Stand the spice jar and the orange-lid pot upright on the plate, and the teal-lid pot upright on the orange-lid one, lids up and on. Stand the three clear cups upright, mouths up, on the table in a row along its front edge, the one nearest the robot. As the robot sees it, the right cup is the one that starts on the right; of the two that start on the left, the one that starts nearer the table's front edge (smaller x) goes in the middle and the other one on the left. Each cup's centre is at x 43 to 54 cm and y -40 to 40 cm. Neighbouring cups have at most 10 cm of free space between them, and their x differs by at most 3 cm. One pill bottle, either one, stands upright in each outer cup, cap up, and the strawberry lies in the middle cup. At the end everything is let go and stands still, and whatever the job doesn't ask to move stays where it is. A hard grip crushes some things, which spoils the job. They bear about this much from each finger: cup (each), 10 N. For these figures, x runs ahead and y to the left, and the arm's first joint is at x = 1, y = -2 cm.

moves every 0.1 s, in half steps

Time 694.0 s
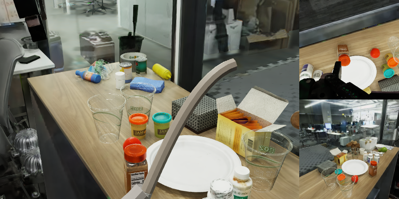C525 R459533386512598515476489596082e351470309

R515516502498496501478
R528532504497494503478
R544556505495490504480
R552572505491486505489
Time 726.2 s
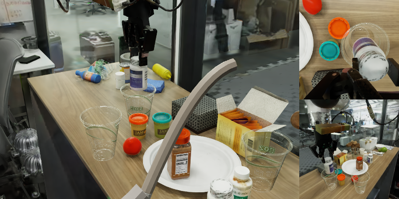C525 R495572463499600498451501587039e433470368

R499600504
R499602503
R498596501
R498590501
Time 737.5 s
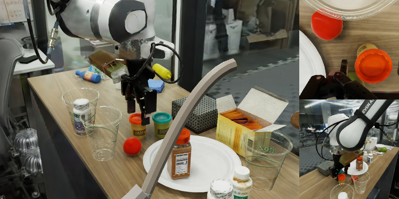C525 R494604447500600500450500587067e437472368

R500518506
R500514506
R500508508
R500506506
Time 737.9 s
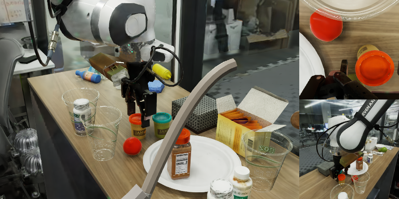C525 R494606447500600500450500587067e438473368

R500506506
R500506506
R500506506
R502504506
R502502506
R504500505
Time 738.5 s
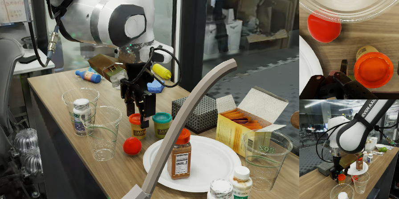C525 R494606447500600499450501587067e438473369

R504500505
R503500503
hold
hold
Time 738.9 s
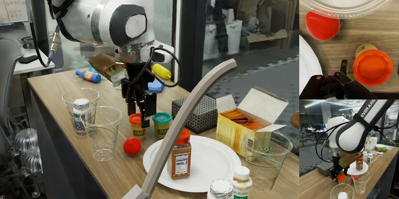C525 R494607448500600500451500587067e438473369

hold
hold
hold
R499498498501500502460
R499498498501500502460
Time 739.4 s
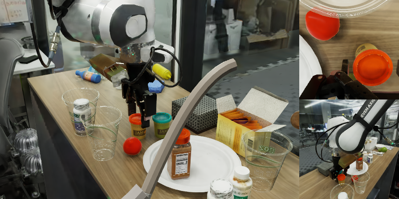C525 R494607448500600500451500587060e438474369

R499500498501500502460
R499500498501500502460
R499500498501500502460
R499500498501500502460
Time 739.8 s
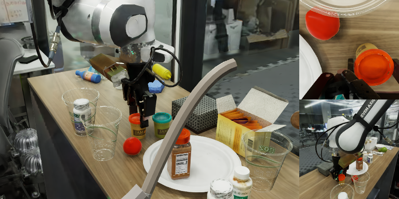C525 R494606448500600500451500587051e438474369

R499500498501500502460
hold
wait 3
R496480499
R496462499
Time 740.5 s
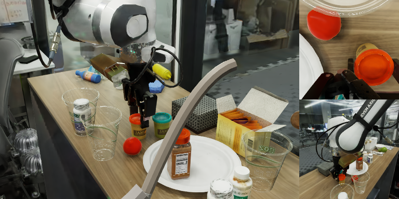C525 R495606448500600500451500587051e438473369

R496438501
R496420501
R503398495
R507388489
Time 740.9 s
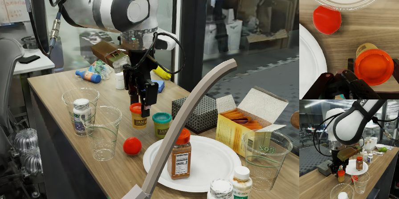C525 R496597448499600500452500588051e436470366

R525404473
R542428460
R555462449
R563490447
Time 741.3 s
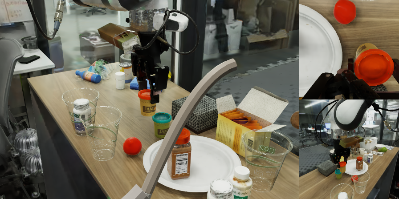C525 R502587442500600500452500587051e434467362

R565508448
R565518452
R565526459
R568530462
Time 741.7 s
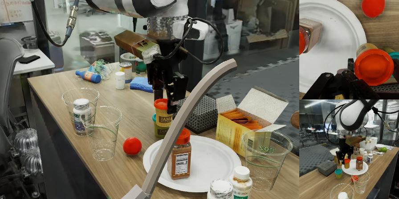C525 R511590433499600499452500587051e437468360

R569534466
R571536467
R574538468
R571536473
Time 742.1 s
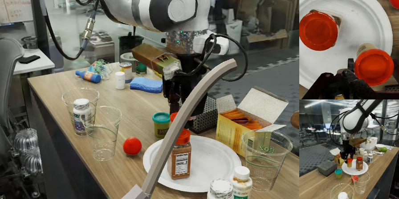C525 R521595425498600498452500588051e442472359

R558526484503498495490
R549524491503498495490
R542520495503498495490
R538520494503498495490
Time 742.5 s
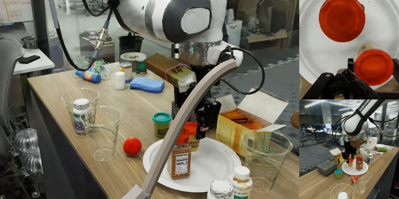C525 R526600422497600499452500588051e446475359

R534516496503498495490
R527518500503498495490
R521518506502498493490
R515518508502498493490
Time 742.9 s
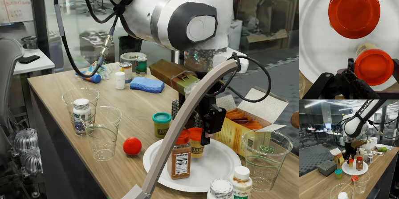C525 R529602421497600499452499588051e448477359

R513518508502496493490
R513518508502496493490
R513518507500498494490
R513512507500498494490
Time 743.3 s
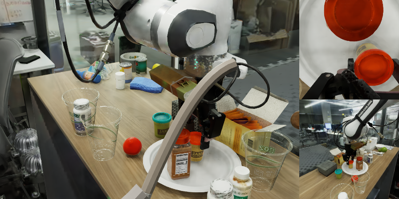C525 R528605421497600499452499588051e449478360

R514506506500498494490
R514500506500498494490
R514498506500498494490
R514498504500498494490
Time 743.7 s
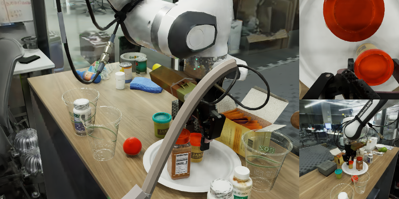C525 R529606421497600500452499588051e450478360

R514500504500498494490
R512500505500498494490
R508500504
R503500503
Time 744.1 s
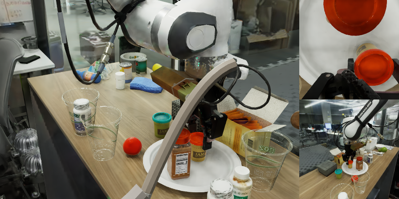C525 R530606422499600500452499587051e449478360

hold
hold
hold
hold
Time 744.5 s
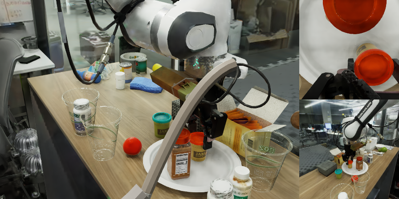C525 R530606422500600500451500587051e449478361

hold
hold
hold
R499500498500500500516
R499500498500500500516
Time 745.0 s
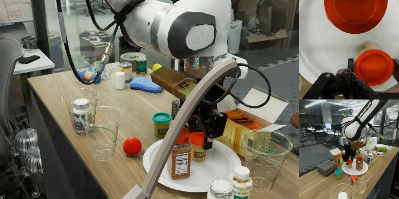C525 R530606422500600500451500587053e449478361

R499500498500500500516
R497500499500500500510
hold
hold
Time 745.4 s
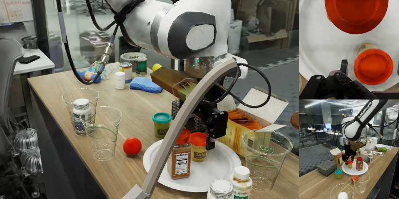C525 R530606422500600500451500587067e449478361

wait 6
R497480499
R498458501
R486446515
R472438530
R451450551
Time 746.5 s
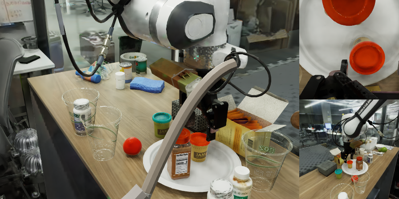C525 R530600425502600501450500587067e447476361

R438462564
R430478572
R429488573
R433492567
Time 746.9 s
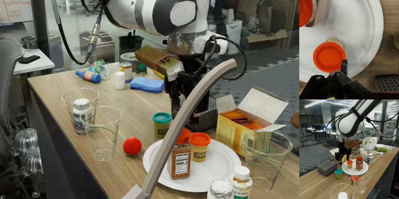C525 R521597436501600501450500586067e444475364

R442494556
R453494544
R470496524
R477496520
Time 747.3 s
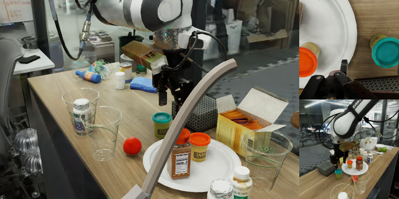C525 R515597444501600501450499586067e442475366

R480496517
R481496519
R481496519
R483496518
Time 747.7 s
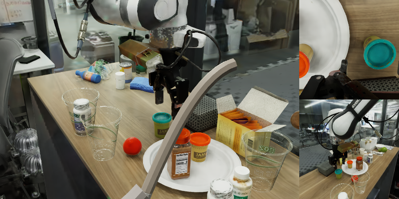C525 R512597446501600501450500587067e441475367

R485498517
R485498517
R485498519
R488498514
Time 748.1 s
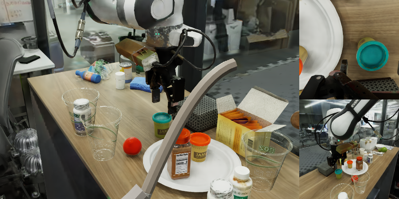C525 R510597448501600501450500587067e441475368

R493498511
R498498507
R499498504
R499498504
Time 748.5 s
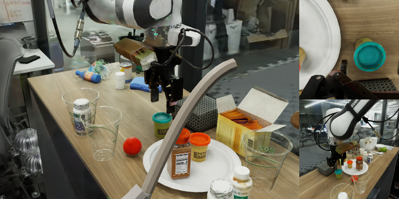C525 R510597449501600501450500587067e440475368

R499498504
R500498506
R500500506
R500502506
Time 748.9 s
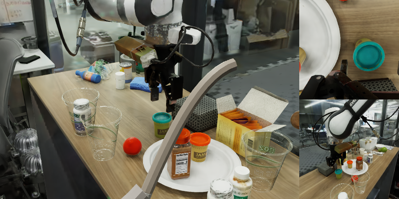C525 R510596449500600500451500587067e441475369

R501504502
hold
hold
hold
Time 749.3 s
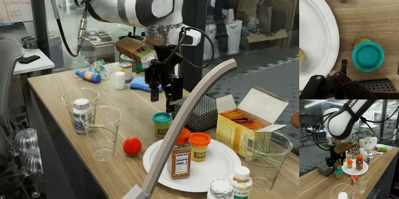C525 R510597450500600499451500587067e441476369

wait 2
R499514498
R499526498
R499532498
R500536500
R503532501
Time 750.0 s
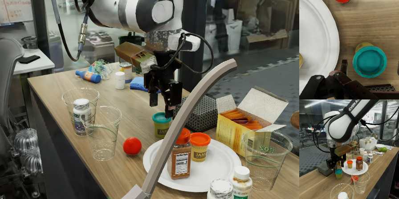C525 R509601449499600498451501587067e442477370

R505528503
R505526503
R507524502
R507524502
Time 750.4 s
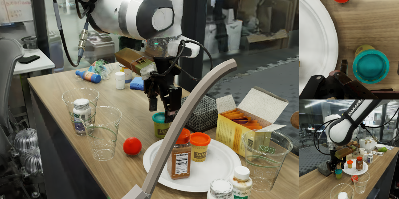C525 R509604449498600498451501587067e443479371

R507522502
R507516502
R507510502
R507506502
